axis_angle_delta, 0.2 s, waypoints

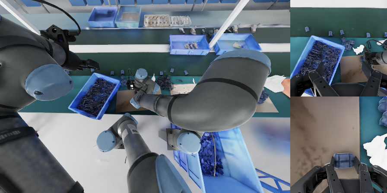R 408 111 20, -2 24 -97, 100 9 1, 47. L 373 311 409, 46 1 -89, 3 -100 0, 87. Camera 71 1 759, 37 3 -93, 2 -100 -2

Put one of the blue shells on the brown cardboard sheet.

right position: -0.1 -0.1 -0.3; rotation: -0.91 0.22 -0.34 0.1; gripper: 6.2
